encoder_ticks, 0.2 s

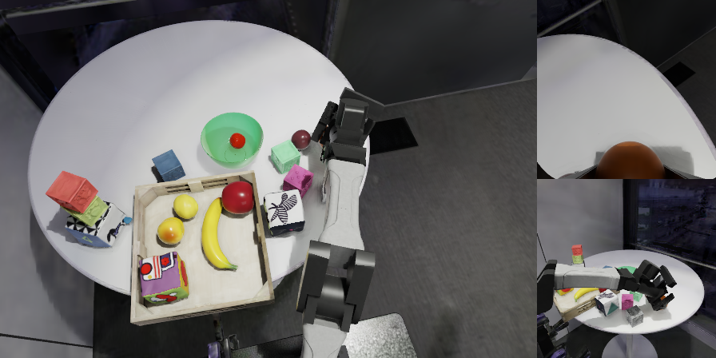R joints -26 149 134 -19 -1 16, 614 -283 44, 75 -34 -57, -54 -80 -24, 66. Camera 150 1 766, 47 -12 -88, -25 -97 0
1751,3748,3574,1830,2032,2226,66

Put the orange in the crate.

1761,3705,3595,1772,2048,2237,59
